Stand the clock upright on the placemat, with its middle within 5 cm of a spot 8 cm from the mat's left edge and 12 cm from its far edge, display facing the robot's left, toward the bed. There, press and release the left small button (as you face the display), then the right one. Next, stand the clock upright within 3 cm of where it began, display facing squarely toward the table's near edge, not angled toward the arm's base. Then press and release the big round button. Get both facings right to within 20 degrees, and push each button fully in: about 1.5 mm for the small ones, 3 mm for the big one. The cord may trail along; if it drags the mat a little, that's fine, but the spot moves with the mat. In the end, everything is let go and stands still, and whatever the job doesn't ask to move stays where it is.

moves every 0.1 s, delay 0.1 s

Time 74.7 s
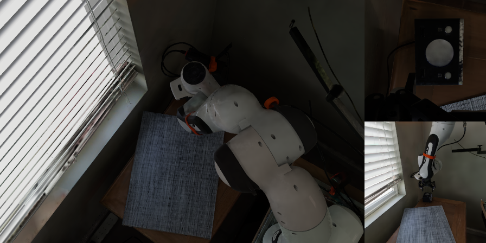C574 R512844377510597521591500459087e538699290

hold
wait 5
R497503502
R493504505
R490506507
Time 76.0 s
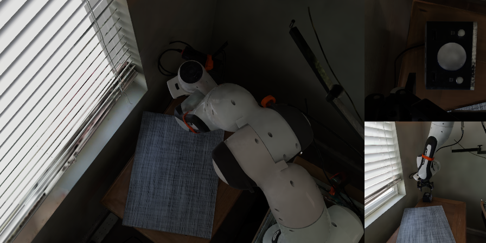C574 R509847380509597522592500461087e537703293

R504530512
R502523511
R501520510
R500517508
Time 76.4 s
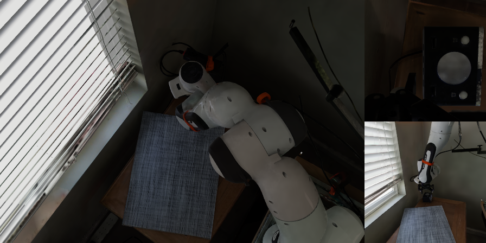C574 R511855382510597521592499460087e536708296

R500515507
R500512506
R500511505
R501510504
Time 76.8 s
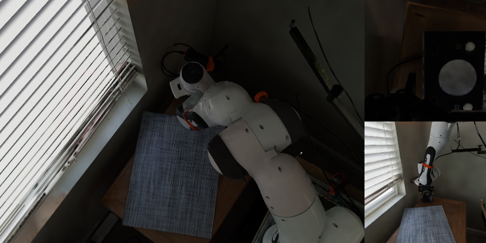C574 R512859384510597522592499460087e535712299

R501509504
R501509503
R501508503
R500506503
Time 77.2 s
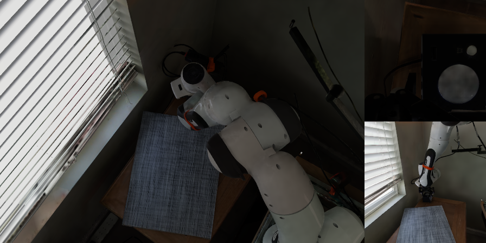C574 R513861384510597522591500459087e535714300

R500503502
R499501502
R499500502
R499500501
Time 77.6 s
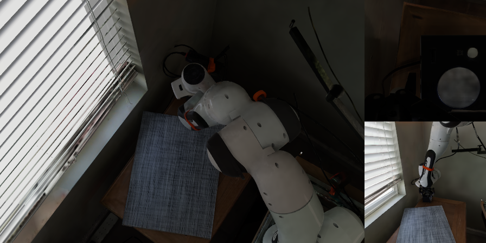C574 R513862385510597522591500459087e535715300

R499500501
hold
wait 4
R500500500500501500460
R500500500500501500460
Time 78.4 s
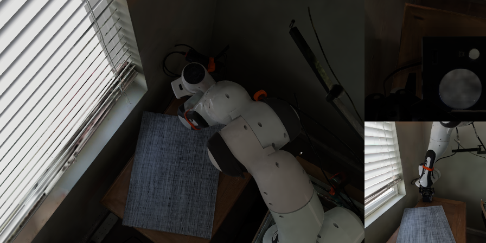C574 R513862385510597522591500459084e536715300

R500500500500501500460
R499500500500501500460
R500500500500501500460
R500500499500501500460
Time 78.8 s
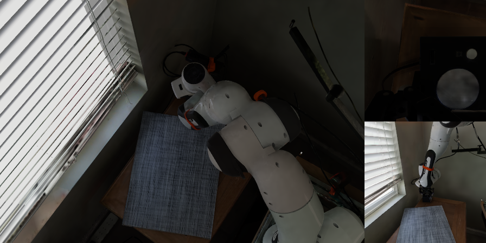C574 R513862385510597522591500459076e536715300

R500500499
R500500499
R500500500
R500500500
R496485501501502502490
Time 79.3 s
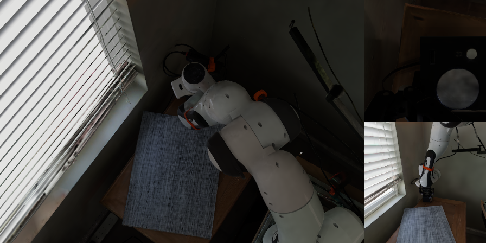C574 R513862385510597522591500459076e536715300

R493470502502504504490
R477456509505509509490
R462444514507513513490
R449444501507515514490
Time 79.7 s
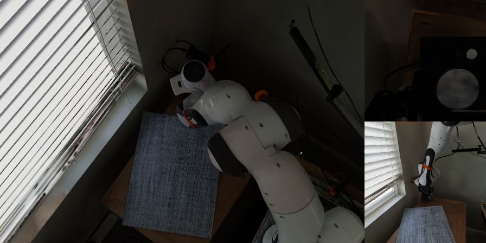C574 R508856388505597525588507453076e535713299

R441449487506516513490
R443464462504514509490
R449477443501513505490
R457486431500511503490
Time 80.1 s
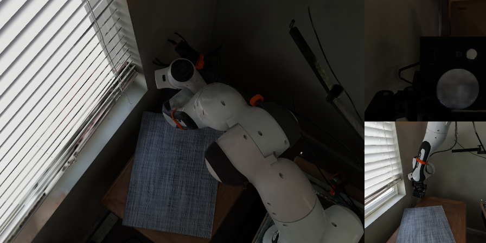C574 R490846383499596529579518442076e531708292

R461488427500511502490
R468487426500511502490
R473486426500511502490
R482485430499516502490
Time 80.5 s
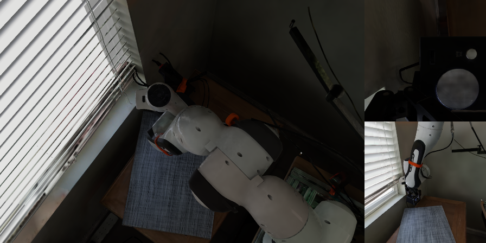C574 R476848362501596527573518434076e522705279

R489485434498521501490
R498486437497525500490
R503487437496527499490
R508488436496528499490
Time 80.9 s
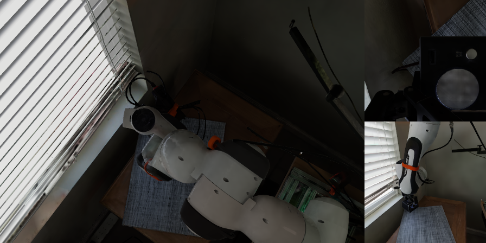C574 R471848343506597525558517420076e517702267

R511489436496529499490
R513489435495530498490
R514489435495530498490
R514489435495530498490
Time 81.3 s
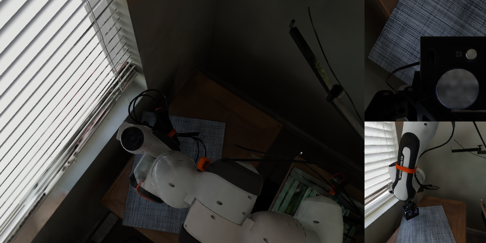C574 R470849324513597519533514407076e515700257

R514489435495529499490
R514489435495529499490
R514489435495529498490
R513489435494530498490
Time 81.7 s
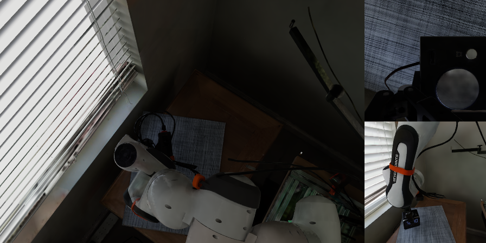C574 R471850308517598512509510401076e514698250

R512490434494530498490
R512490434494530498490
R512490434494529498490
R512493438494529498490
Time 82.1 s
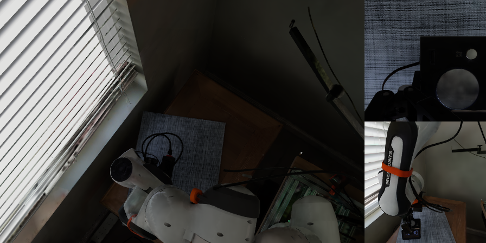C574 R471851290520598502481506402076e515696244

R511496443494529499490
R511505455495527498490
R511513465495526498490
R511516479496519498490
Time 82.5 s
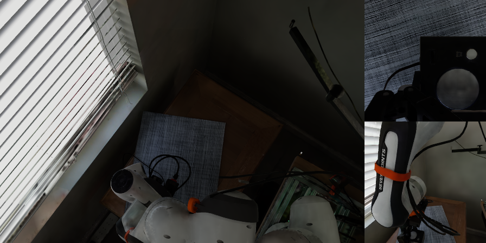C574 R472854273519598491452502412076e515696241

R509519490497513498490
R507517498499508499490
R503514502500505499490
R501511502500503500490
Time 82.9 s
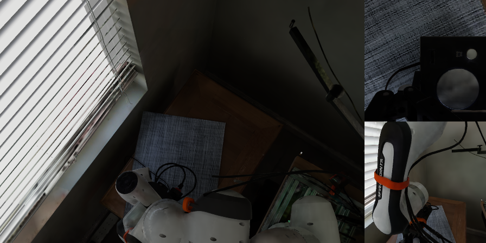C574 R474860270520597487444501417076e513699242

R499509501
R499505500
R499504500
R499504500
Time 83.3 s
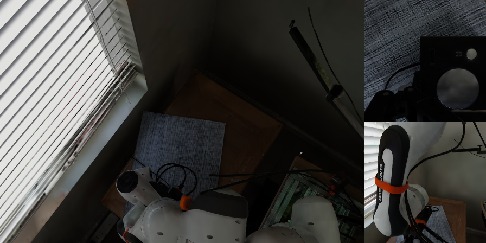C574 R474861271520597486443500418076e512700243

R499504500
R500504500
R500504500
R500504500
R500503500
R500503500500501500514
R500503500501501500512
R500503500501501500512
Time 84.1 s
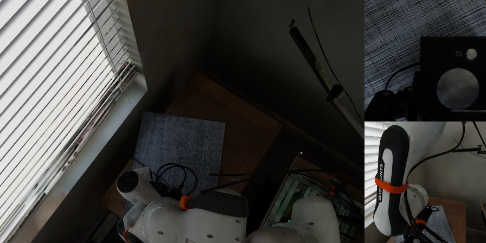C574 R474862271520597486443500418081e512700243

R500503500500501500506
hold
hold
R500498502
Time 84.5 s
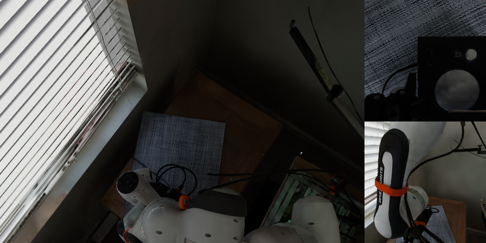C574 R474863270520597486443500418087e511701243

R500498501
R501498499
R501498498
R501498498
R499486501
R497475503
R492460506499500498500
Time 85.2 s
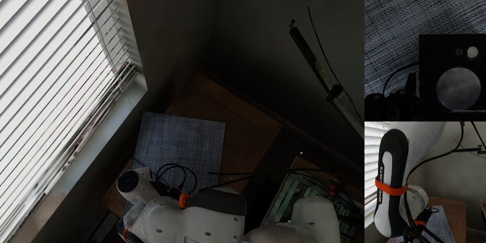C574 R473862271519597486442500419087e512700244

R490448507498500497500
R488452505495500491500
R488461503491500487500
R490475502492499486500
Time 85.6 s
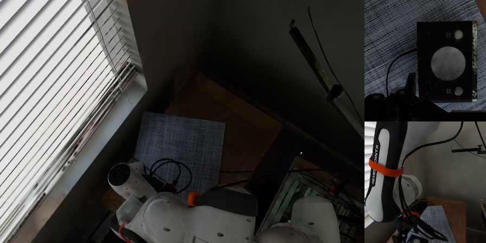C574 R468850272523596481441499419087e515696245

R492486505493499487500
R496496506496499489500
R500502507498498492500
R503504506500498494500
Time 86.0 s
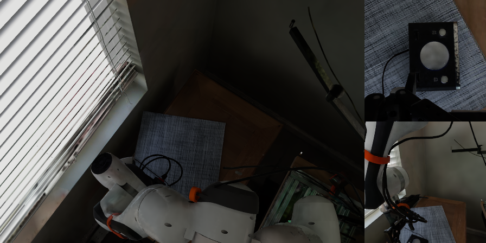C574 R465846272530592475440497420087e515697246

R504503505500498495500
R505501504500498496500
R504499504500498496500
R503499504501499497500
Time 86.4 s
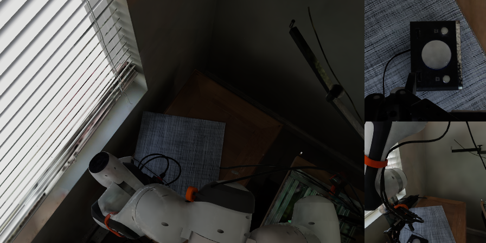C574 R466847272533591475441499419087e513699246

R502499503
R501500502
hold
hold
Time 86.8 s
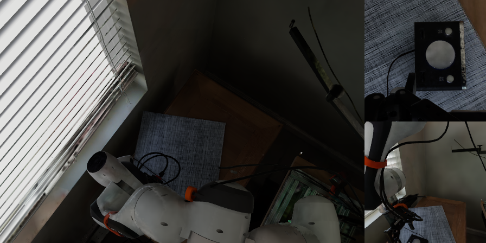C574 R466846273534591476442500419087e513699247

hold
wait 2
R500500499501499501460
R500501499502499502460
R500503499502499503460
